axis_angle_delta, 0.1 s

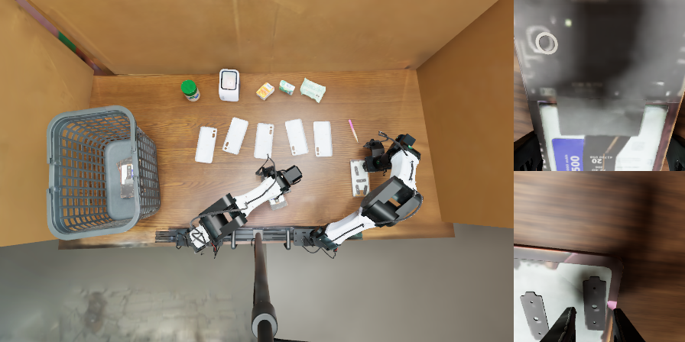R 309 -493 28, 0 3 -100, 12 -99 -3, 24. L 197 -72 18, -7 -1 -100, 32 -95 -1, 76. Camera 141 1 1019, 15 0 -99, 0 -100 0

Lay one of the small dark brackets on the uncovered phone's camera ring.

right position: -0.3 0.2 -1.4; rotation: 0.71 0.71 0.00 2.1; gripper: 2.4
left position: 1.1 0.1 -0.2; rotation: 0.38 -0.93 0.00 3.8; gripper: 6.9
